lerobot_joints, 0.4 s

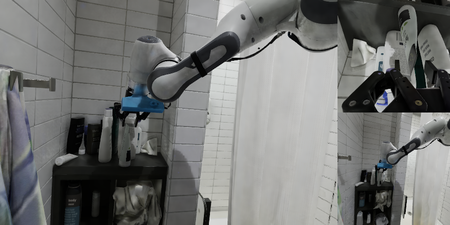R joints 0 18 27 -104 -45 143 66, 692 265 176, 57 -10 -81, 18 98 1, 42. Camera -13 529 289, 84 -53 -7, -52 -85 9
{"j1.pos": 0.3, "j2.pos": 17.9, "j3.pos": 26.6, "j4.pos": -104.3, "j5.pos": -45.4, "j6.pos": 142.5, "j7.pos": 65.5, "grip.pos": 50}

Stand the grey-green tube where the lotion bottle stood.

{"j1.pos": 1.5, "j2.pos": 21.3, "j3.pos": 25.1, "j4.pos": -103.4, "j5.pos": -48.8, "j6.pos": 144.5, "j7.pos": 67.9, "grip.pos": 50}
